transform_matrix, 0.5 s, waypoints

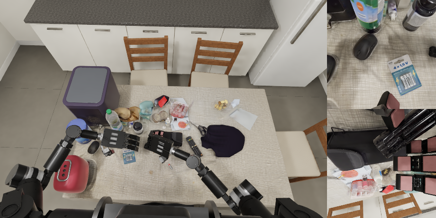R 482 21 111, -7 51 -86, 92 36 14, 29, tips -27 91 160, -23 139 167, -41 136 122, -38 157 98. L 425 301 132, -70 -25 -67, -66 59 47, 115, tips -31 -93 163, 50 -213 208, 42 -241 185, 42 -259 153. Camera 79 -17 1371, 47 1 -88, 3 -100 0
right matrix: -0.379 0.922 -0.075 0.482 0.780 0.362 0.511 0.021 0.498 0.135 -0.856 0.111; gripper: 0.029; thumb: -0.027 0.091 0.160; index: -0.023 0.139 0.167; middle: -0.041 0.136 0.122; ring: -0.038 0.157 0.098
left matrix: -0.282 -0.655 -0.701 0.425 -0.766 0.594 -0.247 0.301 0.578 0.467 -0.669 0.132; gripper: 0.115; thumb: -0.031 -0.093 0.163; index: 0.050 -0.213 0.208; middle: 0.042 -0.241 0.185; ring: 0.042 -0.259 0.153

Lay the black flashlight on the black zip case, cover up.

right matrix: -0.323 0.946 -0.037 0.506 0.805 0.295 0.514 0.010 0.497 0.136 -0.857 0.109; gripper: 0.028; thumb: -0.027 0.091 0.161; index: -0.023 0.140 0.167; ring: -0.038 0.158 0.099
left matrix: -0.289 -0.650 -0.703 0.424 -0.763 0.600 -0.240 0.302 0.578 0.467 -0.669 0.131; gripper: 0.114; ring: 0.041 -0.259 0.152
